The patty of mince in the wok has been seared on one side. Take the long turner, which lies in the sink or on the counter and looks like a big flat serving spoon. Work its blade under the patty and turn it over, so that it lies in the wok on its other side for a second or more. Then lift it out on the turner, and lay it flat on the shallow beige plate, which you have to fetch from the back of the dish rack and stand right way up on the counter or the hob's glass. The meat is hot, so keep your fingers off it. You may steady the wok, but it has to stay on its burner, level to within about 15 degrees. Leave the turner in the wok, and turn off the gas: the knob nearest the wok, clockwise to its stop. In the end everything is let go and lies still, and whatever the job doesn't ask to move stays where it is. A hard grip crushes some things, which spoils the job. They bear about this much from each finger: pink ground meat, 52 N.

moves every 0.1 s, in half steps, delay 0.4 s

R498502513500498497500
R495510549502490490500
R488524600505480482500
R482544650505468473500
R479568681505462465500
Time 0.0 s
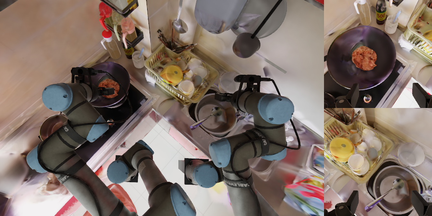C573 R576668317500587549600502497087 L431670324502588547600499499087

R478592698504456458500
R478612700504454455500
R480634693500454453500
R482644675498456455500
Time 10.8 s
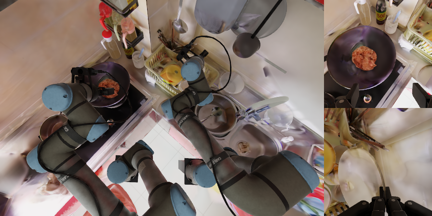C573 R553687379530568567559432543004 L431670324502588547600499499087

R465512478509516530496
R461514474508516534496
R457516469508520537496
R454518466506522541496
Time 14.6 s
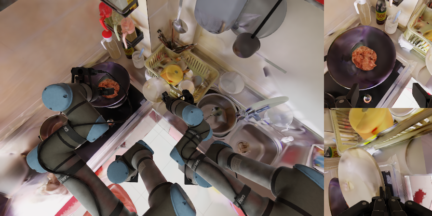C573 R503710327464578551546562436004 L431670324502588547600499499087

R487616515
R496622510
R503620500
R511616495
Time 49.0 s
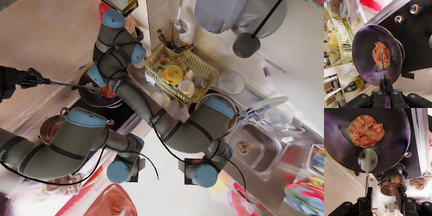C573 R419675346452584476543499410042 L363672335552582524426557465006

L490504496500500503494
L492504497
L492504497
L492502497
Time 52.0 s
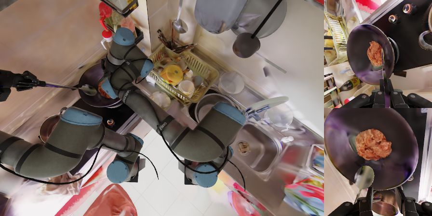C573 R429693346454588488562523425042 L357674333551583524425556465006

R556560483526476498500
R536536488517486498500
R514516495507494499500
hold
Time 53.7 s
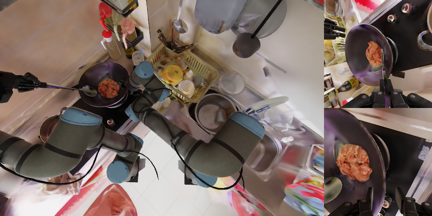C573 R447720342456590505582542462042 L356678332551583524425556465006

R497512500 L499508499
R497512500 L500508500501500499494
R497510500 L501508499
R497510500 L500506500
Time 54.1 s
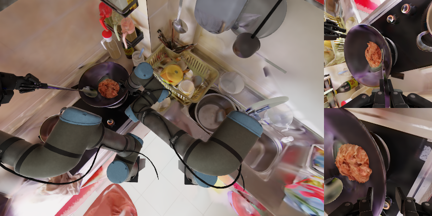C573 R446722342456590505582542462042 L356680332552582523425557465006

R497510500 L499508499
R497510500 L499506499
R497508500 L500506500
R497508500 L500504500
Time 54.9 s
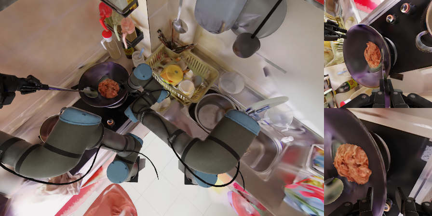C573 R445725342456590505582542462042 L356682332552582524426557465006

R499508499 L500506497
R499508501 L500506497
R499508501 L500506500
R500506500
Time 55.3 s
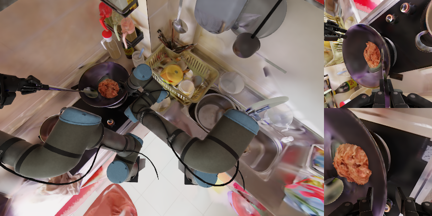C573 R445726342456590505582542462042 L355683332552582524426557465006

hold
hold
hold
hold
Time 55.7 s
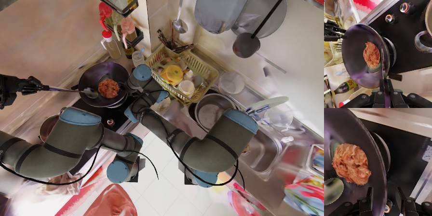C573 R444727342456590505582542462042 L355684332552582524426557465006

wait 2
R500500500500500500460 L500508500
R500500500500500500460 L499516501501500499494
R500500500500500500460 L499524501
R500500500500500500475 L497524503
R500500500500500500491 L499530501503500494494
R500500500500500500495 L499530501504500490494
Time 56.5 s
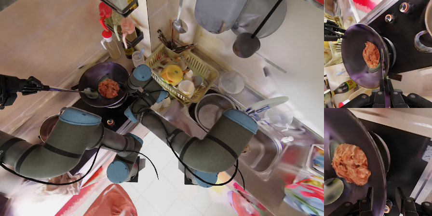C573 R444727342456590505582542461034 L355685332552582524426557465006

R500500500500500500495 L499528501505500487494
R500500500500500500495 L497528500505500487494
L496530501506500486494
L496526498505500487494
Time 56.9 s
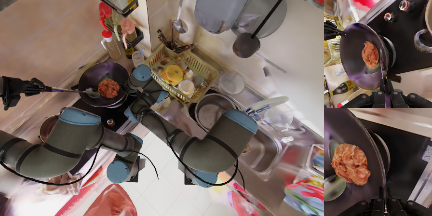C573 R444727342456590505582542461006 L355689332554581525427559466006

L499526501506500486494
L501528501506500486494
L501524504506500489494
L503524503504500490494
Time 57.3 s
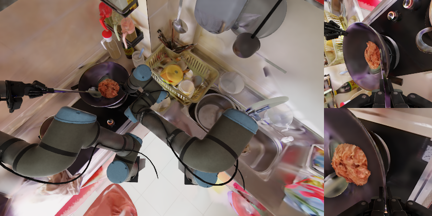C573 R444727342456590505582542461006 L355694332560575528432566468006

L506526506505500487494
L506524503503500489494
L506522506504500490494
L507524504504500490494
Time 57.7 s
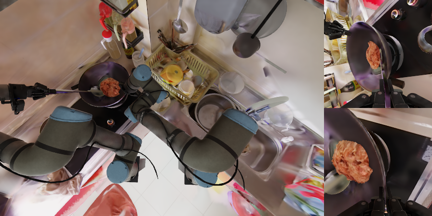C573 R444727342456590505582542461006 L355698333565570530437572471006

L506522506504500490494
L508520506503500492494
L510522507504500490494
L515528510505500487494
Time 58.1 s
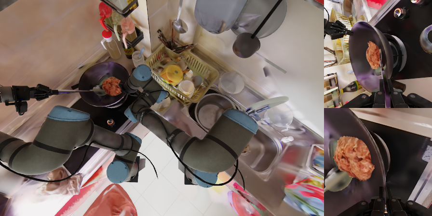C573 R444727342456590505582542461005 L356702334569565532441576473006

L515528510505500487494
L517526512505500487494
L517526512506500486494
L517524512507500485494
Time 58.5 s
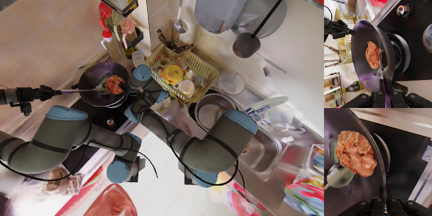C573 R444727342456590505582542461005 L357706335573560534446580475006

L515524510507500485494
L515522510506500486494
L517522509506500486494
L520520512506500486494
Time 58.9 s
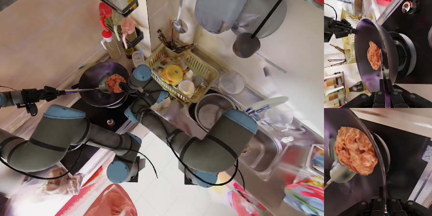C573 R444727342456590505582542461005 L360710337577553536452585478006

L521518513506500486494
L522516515505500487494
L524516513505500487494
L524516513505500487494
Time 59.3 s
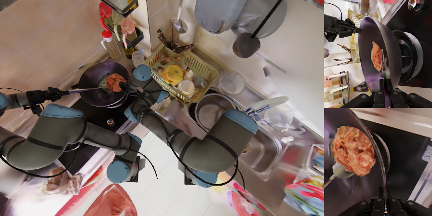C573 R444727342456590505582542461005 L363714338581544538460590481006

L522514512506500486494
L513498507503500494494
L506482503500500500494
L500470500496500507494
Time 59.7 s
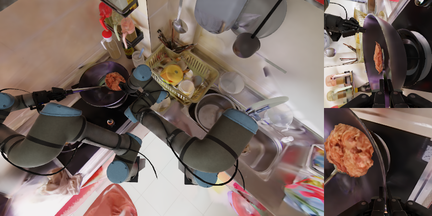C573 R444727342456590505582542461005 L367717341584537539467593484006

L499466499496502507494
L499466499497502508494
L499466499497500508494
L500466500497500508494
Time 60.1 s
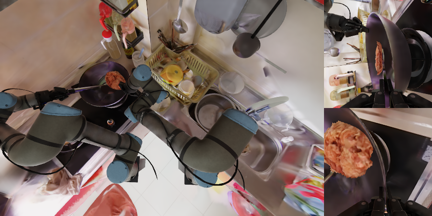C573 R444727342456590505582542461005 L369716342585534540470594486006

L500466500496500507494
L500468500496500507494
L500468500496500507494
L500470500497500508494
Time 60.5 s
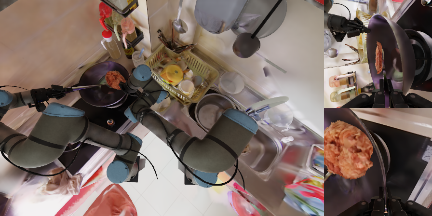C573 R444727342456590505582542461005 L369710342584539538465592484006

L500472500498500507494
L501476499
L501480501498500504494
L501480501
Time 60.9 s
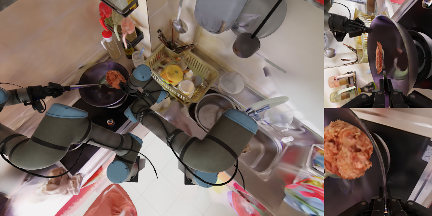C573 R444727342456590505582542461005 L369705342582544537461590481006

L501482501497500506494
L501482501
L503484500
L501486501499500501494
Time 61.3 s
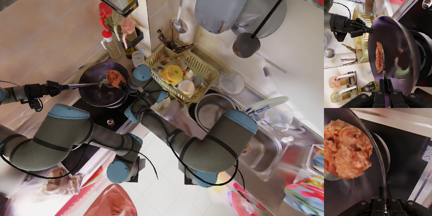C573 R444727342456590505582542461005 L369701342580547537458588480006

L501488501
L501490501498500504494
L501490501
L503490500
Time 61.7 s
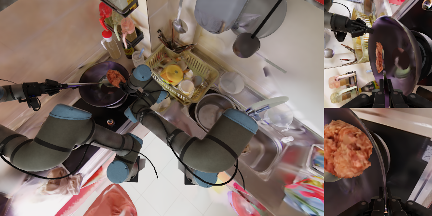C573 R444727342456590505582542461005 L369698342579549536456587479006

L503492500
L501490499
L500490500499500501494
L500492500
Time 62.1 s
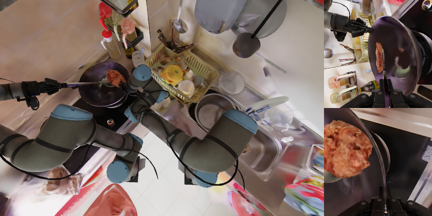C573 R444727342456590505582542461005 L369697342578550536454586479006

L501492501
L501494501
L501492501499500501494
L501492501
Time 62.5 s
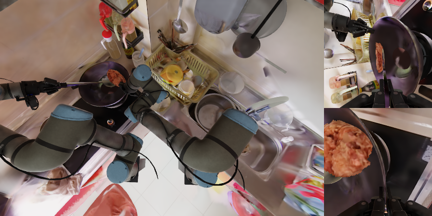C573 R444727342456590505582542461005 L370695342578551536454586478006

L500492500
L500492500500500503494
L500492500
L501492501
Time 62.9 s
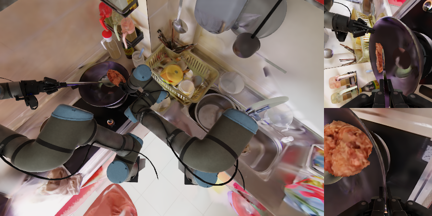C573 R444727342456590505582542461005 L370695342578551535453586478006

L501496501
L501496501
hold
hold
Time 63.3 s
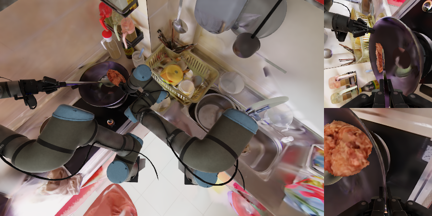C573 R444727342456590505582542461005 L370693342577553535452585478006

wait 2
L506488506502500496494
L514476512503500494494
L515478513503500494494
L511490509
L507496504501500499494
L507496504
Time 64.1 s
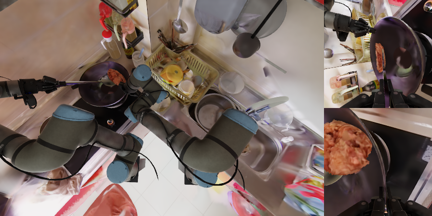C573 R444727342456590505582542461005 L371692343578552536453586478006

L507498504500500497494
L507498504
L506500503
L504500502501500499494
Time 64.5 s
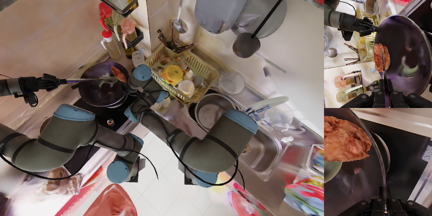C573 R444727342456590505582542461005 L373689344579550536455587479006

L504500502
L504500502
L504500502
L504500502
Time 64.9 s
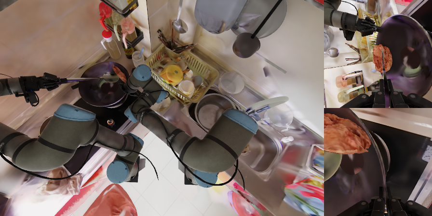C573 R444727342456590505582542461005 L374689345579549536456587479006

L506500503501500499494
L504500502
L506500503
L504500502
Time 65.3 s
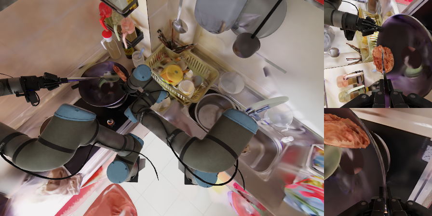C573 R444727342456590505582542461005 L375688345580548537456588479006

L506500503500500497494
hold
hold
L499504499
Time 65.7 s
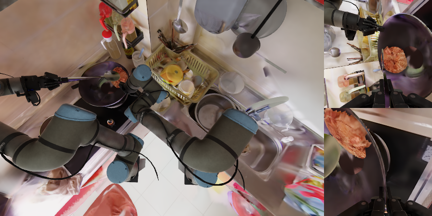C573 R444727342456590505582542461005 L375688346580548537457588480006

L499504499
hold
hold
hold
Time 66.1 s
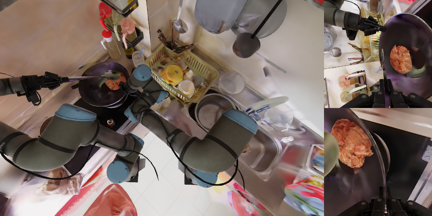C573 R444727342456590505582542461005 L376688346580547537458588480006

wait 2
L489502497498500504494
L478502494497500506494
L468502489497500508494
L468500489498500507494
L468502489497500508494
L470502492496500507494
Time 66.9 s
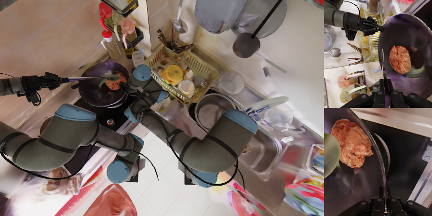C573 R444727342456590505582542461005 L375688346580548537457588480006

L470502492496500507494
L469500491497500506494
L468500489498500507494
L468502489497500508494
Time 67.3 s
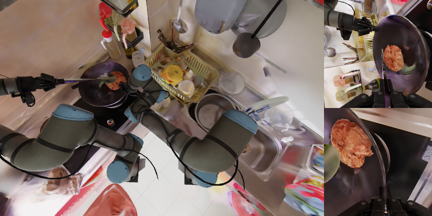C573 R444727342456590505582542461005 L369689344578552536453585478006

L468502489497500508494
L469502491496498507494
L470504492497498506494
L470508492497500506494
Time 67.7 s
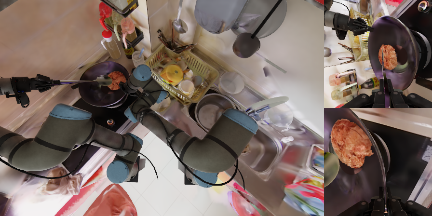C573 R444727342456590505582542461005 L364689342575556535449583477006

L469510491498500507494
L469510491497500508494
L472508491497498508494
L482516495
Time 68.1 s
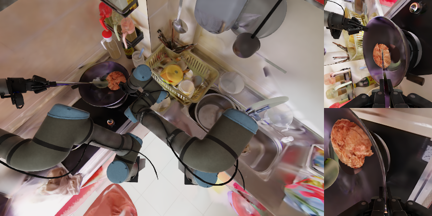C573 R444727342456590505582542461005 L358690340573560534446580475006

L490524498
L497532500
L497520500
L499522499
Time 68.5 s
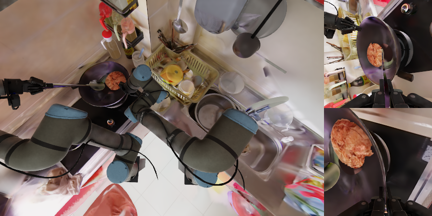C573 R444727342456590505582542461005 L354692339570563533443577473006

L500524500
L501532501
L504528504502500496494
L508528506504500490494
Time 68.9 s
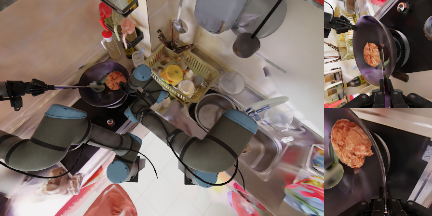C573 R444727342456590505582542461005 L352697338569564533442577473006

L513528507505502487494
L515526507505500487494
L517524509506500489494
L518524510506500489494
